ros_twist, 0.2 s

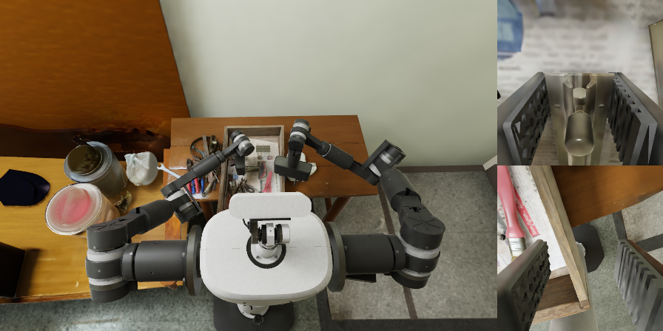R 394 -157 161, -1 -6 -100, -35 -94 6, 39. L 537 54 20, 1 -5 -100, 100 4 0, 32. Camera -164 48 1279, 50 -2 -87, -3 -100 0

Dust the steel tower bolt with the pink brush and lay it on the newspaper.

right_twist: {linear: {x: 0.000, y: 0.000, z: 0.000}, angular: {x: 0.00, y: 0.00, z: 0.00}}
right_gripper: {position: 0.038}
left_twist: {linear: {x: 0.007, y: -0.005, z: 0.013}, angular: {x: -0.01, y: -0.01, z: 0.05}}
left_gripper: {position: 0.000}
